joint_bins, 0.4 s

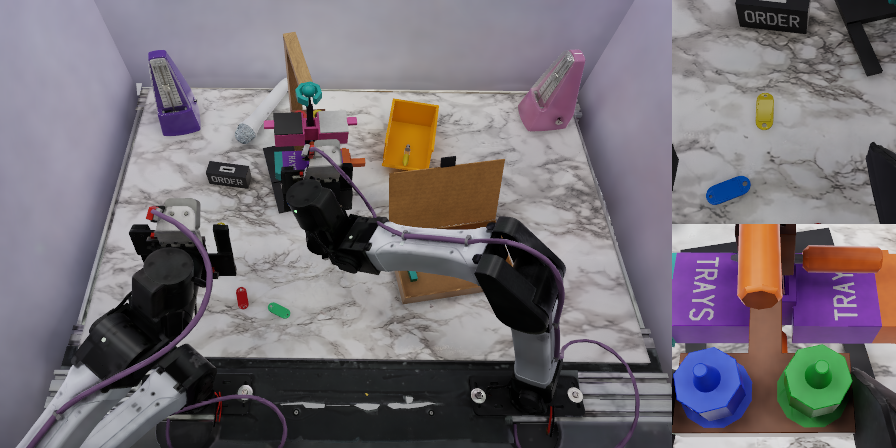R joints 61 112 79 14 53 17, 364 91 170, 97 11 -22, 11 -99 -3, 70. L joints -38 20 38 -35 -38 -11, 204 277 236, 97 3 -25, 3 -100 -1, 83. Camera -175 60 936, 50 -1 -87, 0 -100 1

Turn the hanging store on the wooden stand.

106 103 91 154 57 104 177 128 128 128 128 128 128 255
